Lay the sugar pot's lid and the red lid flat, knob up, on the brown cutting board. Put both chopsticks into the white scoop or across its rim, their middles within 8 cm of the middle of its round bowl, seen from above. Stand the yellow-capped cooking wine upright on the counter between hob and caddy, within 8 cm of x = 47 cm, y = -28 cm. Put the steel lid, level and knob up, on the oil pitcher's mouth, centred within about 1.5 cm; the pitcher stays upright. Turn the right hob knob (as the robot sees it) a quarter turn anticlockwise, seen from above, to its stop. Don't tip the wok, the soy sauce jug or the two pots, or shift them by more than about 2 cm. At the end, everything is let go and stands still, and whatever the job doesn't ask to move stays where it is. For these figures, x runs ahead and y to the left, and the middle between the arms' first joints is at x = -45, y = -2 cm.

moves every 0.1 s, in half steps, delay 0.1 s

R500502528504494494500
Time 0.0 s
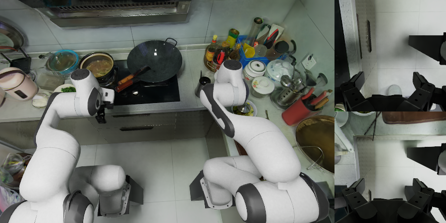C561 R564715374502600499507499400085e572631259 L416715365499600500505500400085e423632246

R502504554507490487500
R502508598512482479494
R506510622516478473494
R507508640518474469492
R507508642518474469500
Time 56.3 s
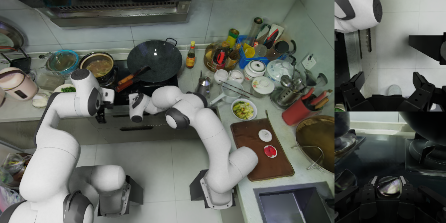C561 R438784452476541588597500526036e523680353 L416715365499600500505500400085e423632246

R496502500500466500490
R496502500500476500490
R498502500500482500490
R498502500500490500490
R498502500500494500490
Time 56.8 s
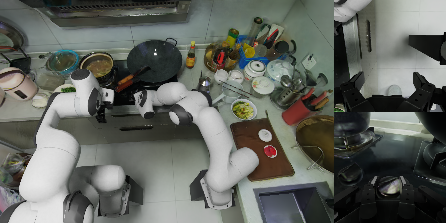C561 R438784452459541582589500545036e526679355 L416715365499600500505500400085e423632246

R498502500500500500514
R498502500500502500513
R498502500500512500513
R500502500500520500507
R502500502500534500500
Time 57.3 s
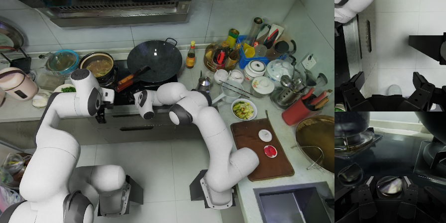C561 R437784452465541584592500539049e524680355 L416715365499600500505500400085e423632246

R506500502500544500500
R506500500500554498500e458520473
R502500498500554498500e456534475
R500500500500552498500
R504502504498548498500
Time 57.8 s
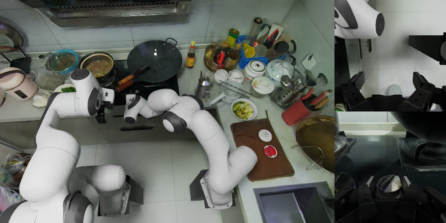C561 R438784451504540592600501495049e516686350 L416715365499600500505500400085e423632246

R504502506498542498500
R500498504500534500500
R498498500500524500500
R500500500498518500500
R502500504498508500460
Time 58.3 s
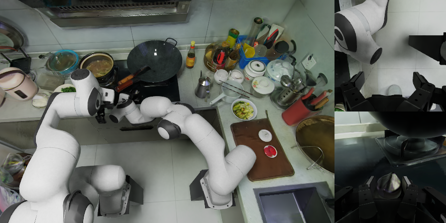C561 R439784451529541587595500468049e511697347 L416715365499600500505500400085e423632246

R500498504500502500460
R500500500500498500460
R500498502500496500464
R500498502500486500464
R498498502500476500464
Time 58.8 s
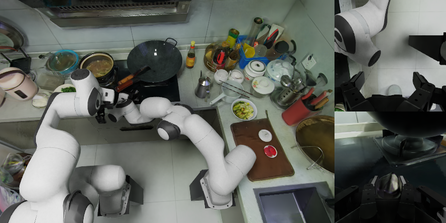C561 R439784452528541587595500470036e512696348 L416715365499600500505500400085e423632246

R498498502500460500490
R496498502500450500490
R496498502500446500490
R496498502500448500490
R496498502502456502490
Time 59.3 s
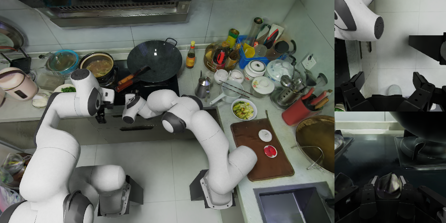C561 R438785452491541591600500510036e518683351 L416715365499600500505500400085e423632246

R496498502502462502490
R496498502500474502490
R496498502500480502490
R496498502500484502490
R496498502502484502490
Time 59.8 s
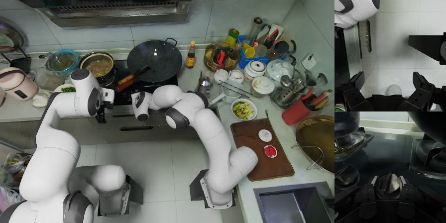C561 R438785452470541586594500534036e522679353 L416715365499600500505500400085e423632246

R496498502500486502490
R496498502500486502490
R496498502500486500490
R496498502500486502490
R496498500500492500490
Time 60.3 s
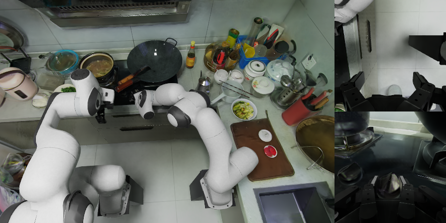C561 R438785452460541582590500544036e524679354 L416715365499600500505500400085e423632246

Re496500496
hold
hold
hold
hold
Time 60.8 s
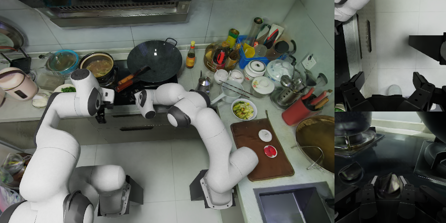C561 R438785452459541581589500545036e524679354 L416715365499600500505500400085e423632246

R498498500500500500514
R498498498500500500513
R507488483500500500513
R518480469500500502507
R536468449
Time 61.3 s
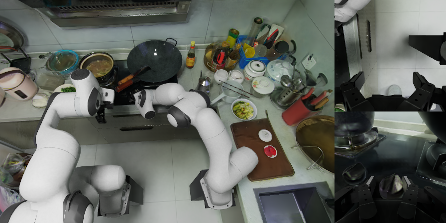C561 R438782449458541581589500546049e525675352 L416715365499600500505500400085e423632246

R541460439
R539462439
R534466447
R527478462
R522484470
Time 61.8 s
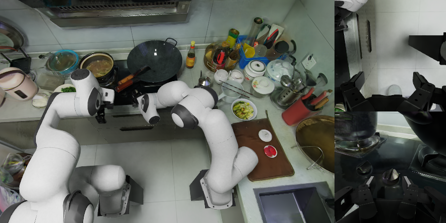C561 R445773435458541581589500547049e528660346 L416715365499600500505500400085e423632246

R513494487
R508500497
R506504502
R504504502
R504504502
R504502502
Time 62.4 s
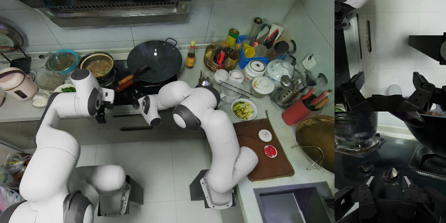C561 R446772434458541581589500546049e529657344 L416715365499600500505500400085e423632246

hold
hold
hold
hold
hold
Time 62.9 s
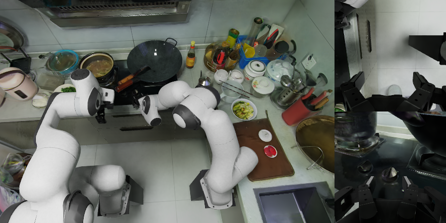C561 R447773434458541581589500546049e529657344 L416715365499600500505500400085e423632246

hold
hold
hold
hold
hold
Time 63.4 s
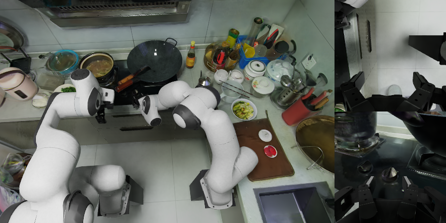C561 R447772434458541581589500546049e529657344 L416715365499600500505500400085e423632246

hold
hold
hold
hold
hold
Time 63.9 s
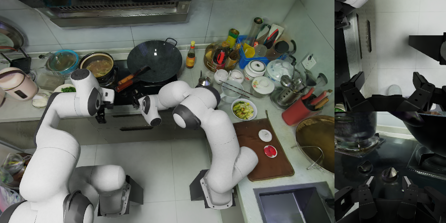C561 R447772434458541581589500546049e529657344 L416715365499600500505500400085e423632246

done
